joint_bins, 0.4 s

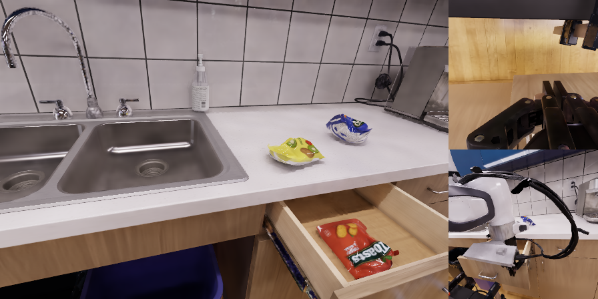R joints -23 6 -7 -169 6 174 -39, 270 -161 137, -1 1 -100, -4 100 1, 8. Camera 150 440 469, 86 -23 -45, -23 -97 5

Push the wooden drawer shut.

120 134 135 129 127 133 128 25
